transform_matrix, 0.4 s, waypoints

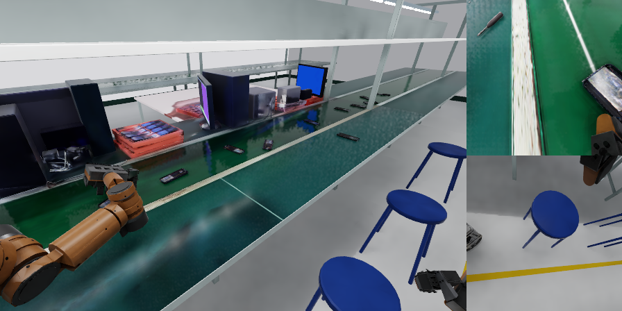R 445 -555 29, 56 -1 -83, 2 100 0, 150, tips -94 -46 167, -184 -207 116, -161 -231 111, -38 -91 42, -19 -109 35. L 824 506 22, -16 11 -98, 30 95 6, 77, tips -95 68 154, -122 148 153, -97 167 151, -37 91 43, -18 109 35. Base. Camera 86 0 600, 89 0 -47, 0 -100 -1
right matrix: -0.828 0.019 0.561 0.445 0.017 1.000 -0.009 -0.555 -0.561 0.002 -0.828 0.029; gripper: 0.150; thumb: -0.094 -0.046 0.167; index: -0.184 -0.207 0.116; middle: -0.161 -0.231 0.111; ring: -0.038 -0.091 0.042; little: -0.019 -0.109 0.035
left matrix: -0.941 0.295 -0.164 0.824 0.280 0.954 0.111 0.506 0.189 0.058 -0.980 0.022; gripper: 0.077; thumb: -0.095 0.068 0.154; index: -0.122 0.148 0.153; middle: -0.097 0.167 0.151; ring: -0.037 0.091 0.043; little: -0.018 0.109 0.035
base: 0.000 0.000 0.000

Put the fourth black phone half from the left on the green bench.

right matrix: -0.828 0.019 0.561 0.445 0.017 1.000 -0.010 -0.555 -0.561 0.002 -0.828 0.029; index: -0.184 -0.206 0.116; middle: -0.160 -0.231 0.112
left matrix: -0.939 0.304 -0.162 0.824 0.289 0.951 0.111 0.506 0.187 0.057 -0.981 0.019; thumb: -0.095 0.069 0.154; index: -0.123 0.149 0.153; middle: -0.098 0.167 0.151; ring: -0.037 0.091 0.042; little: -0.019 0.109 0.034
